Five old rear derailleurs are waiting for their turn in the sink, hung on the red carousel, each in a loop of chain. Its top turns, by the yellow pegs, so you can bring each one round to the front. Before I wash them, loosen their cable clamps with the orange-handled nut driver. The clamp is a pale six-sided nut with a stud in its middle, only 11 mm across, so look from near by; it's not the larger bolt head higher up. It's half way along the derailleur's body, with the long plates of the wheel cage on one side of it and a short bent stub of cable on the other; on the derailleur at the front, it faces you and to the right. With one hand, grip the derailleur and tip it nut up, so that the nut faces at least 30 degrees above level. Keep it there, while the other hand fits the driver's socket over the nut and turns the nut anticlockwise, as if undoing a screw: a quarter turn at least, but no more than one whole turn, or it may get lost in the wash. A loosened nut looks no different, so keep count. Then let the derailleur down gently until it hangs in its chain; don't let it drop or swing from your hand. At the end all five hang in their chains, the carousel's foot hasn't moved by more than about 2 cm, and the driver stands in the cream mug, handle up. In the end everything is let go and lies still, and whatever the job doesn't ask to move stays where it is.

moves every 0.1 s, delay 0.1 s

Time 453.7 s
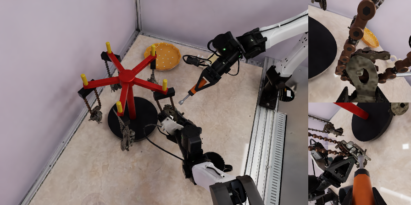C557 R541676379434565461531570565024 L519693359478530593567436536035

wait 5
R499502497
R497502495
R496503492
R494503491
R493503492
R491503493
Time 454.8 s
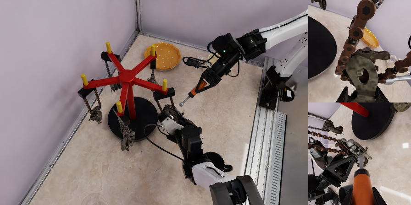C557 R541677378435566461531569565024 L519693359478530593567436536035

R492501494
R492500495
R494499496
R494499497
